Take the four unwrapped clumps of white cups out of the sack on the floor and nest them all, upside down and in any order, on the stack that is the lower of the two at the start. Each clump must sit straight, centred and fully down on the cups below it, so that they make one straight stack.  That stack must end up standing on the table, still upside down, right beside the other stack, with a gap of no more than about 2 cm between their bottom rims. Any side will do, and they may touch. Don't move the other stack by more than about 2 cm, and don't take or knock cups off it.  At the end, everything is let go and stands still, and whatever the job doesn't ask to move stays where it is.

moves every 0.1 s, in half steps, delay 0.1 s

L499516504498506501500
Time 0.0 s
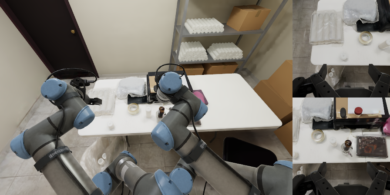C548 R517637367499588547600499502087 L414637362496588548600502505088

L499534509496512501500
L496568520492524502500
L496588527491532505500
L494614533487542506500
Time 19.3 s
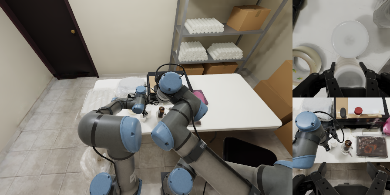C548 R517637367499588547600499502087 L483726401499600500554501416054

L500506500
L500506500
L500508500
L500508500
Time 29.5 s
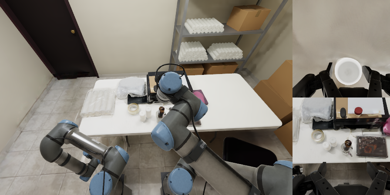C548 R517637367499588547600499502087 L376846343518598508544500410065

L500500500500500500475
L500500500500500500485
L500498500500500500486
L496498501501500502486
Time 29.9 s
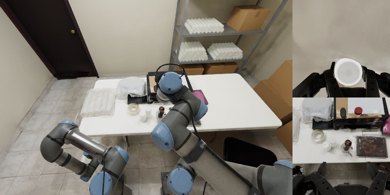C548 R517637367499588547600499502087 L376847343518598509544500410054

hold
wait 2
L500482500
L500464500
L500432500
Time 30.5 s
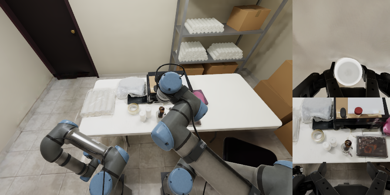C548 R517637367499588547600499502087 L376845343517598509544500410054

L498416501
L497384497
L498366494
L499350484
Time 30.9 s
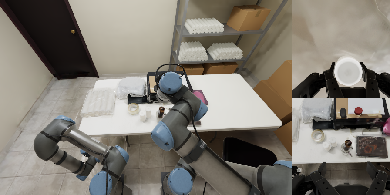C548 R517637367499588547600499502087 L376828342517598509544500410054

L498350475
L505352471
L515354474
L536356486
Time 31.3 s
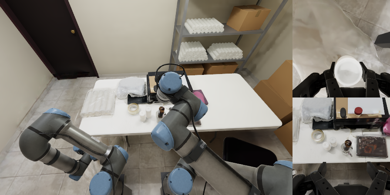C548 R517637367499588547600499502087 L377801338518598509544500410054

L547358497
L559360508500498500490
L563362511
L567364512500496500490
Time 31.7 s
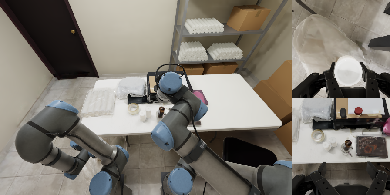C548 R517637367499588547600499502087 L386775338518598509545500411054

L567364512
L565364513500496500490
L565364513
L566364515
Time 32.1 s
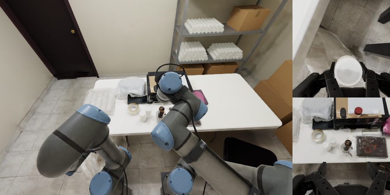C548 R517637367499588547600499502087 L398750340518598509547499412054

L568364516503498501490
L576370526502496499490
L582378532
L592394550500496500490
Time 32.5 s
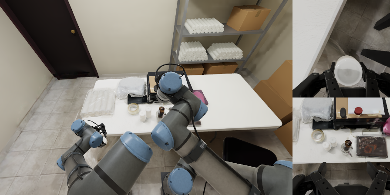C548 R517637367499588547600499502087 L412725343518598510548500412054

L599406560
L609428576
L613442583500498500490
L614470593
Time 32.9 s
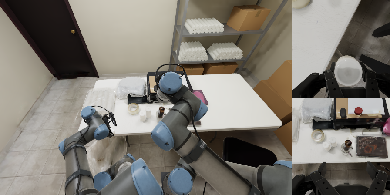C548 R517637367499588547600499502087 L430709355517598510550500413054

L613484598500496500490
L611502603
L610506605500496500490
L607512604
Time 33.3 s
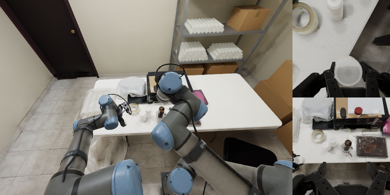C548 R517637367499588547600499502087 L448706370517598510551500414054

L606510600500496500490
L588510585
L573508571
L546506544
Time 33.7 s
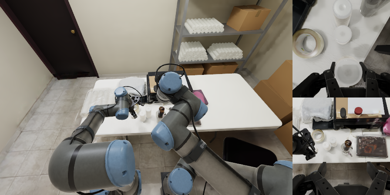C548 R517637367499588547600499502087 L469708390517598511553500415054

L530504528
L510502511
L504502507
hold
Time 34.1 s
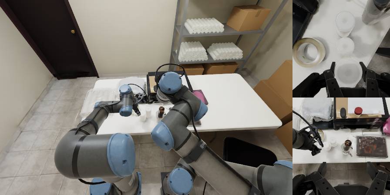C548 R517637367499588547600499502087 L474709395517598510553500415054

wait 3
L511502509
L522504516
L540508525
L548510531
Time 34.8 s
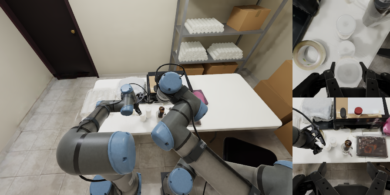C548 R517637367499588547600499502087 L476709396517598511553500415054

L545516528
L532520521
L515522508
L506522504
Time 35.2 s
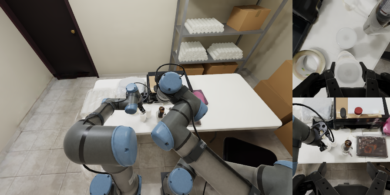C548 R517637367499588547600499502087 L483712401517598511553500415054

L499514498
L499508498
hold
hold
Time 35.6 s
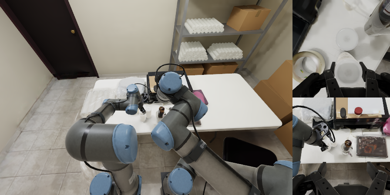C548 R517637367499588547600499502087 L484714401517598511553500415054

hold
L499502498
L501504497
L499504498
L500504500
L500506500
L500506500
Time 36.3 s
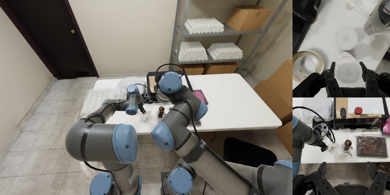C548 R517637367499588547600499502087 L484715401517598511553500415054

L500508500
L500508500
L500508500
L500506500
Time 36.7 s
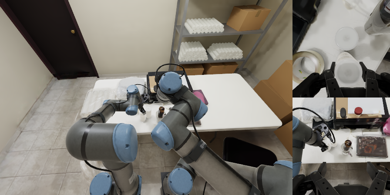C548 R517637367499588547600499502087 L484716401517598511553500415054

L500506500
L500508500
L500508500
L501508502
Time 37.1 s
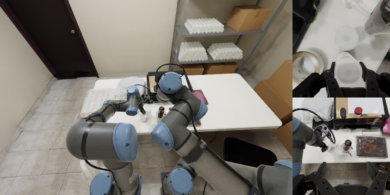C548 R517637367499588547600499502087 L484717401517598511553500415054

L501506502
L500508500
L500506500
L500508500
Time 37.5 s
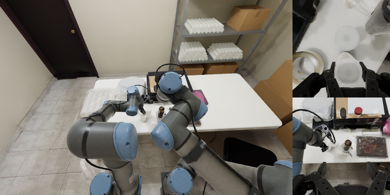C548 R517637367499588547600499502087 L484718401517598511553500415054

L500506500
L500508500
L500508500
L500508500
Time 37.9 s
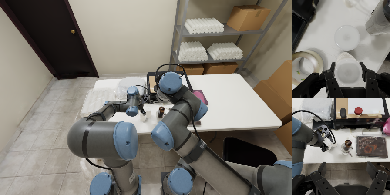C548 R517637367499588547600499502087 L484719401517598511553500415054

L500500500
hold
L500498500
hold
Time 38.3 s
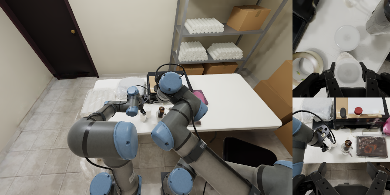C548 R517637367499588547600499502087 L484719401517598511553500415054

hold
hold
hold
L500498500500500500514
hold
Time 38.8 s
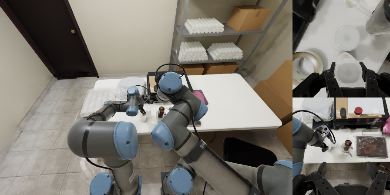C548 R517637367499588547600499502087 L484719401517598510553500415054

L500500500500500500516
L501498502502500499508
L495482497502500499505
L489466493
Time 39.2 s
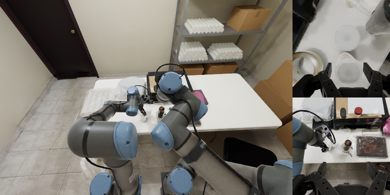C548 R517637367499588547600499502087 L484719401517598511553500415069

L476436483500500500507
L469414481
L459392476500500500510
L455386472500500500506
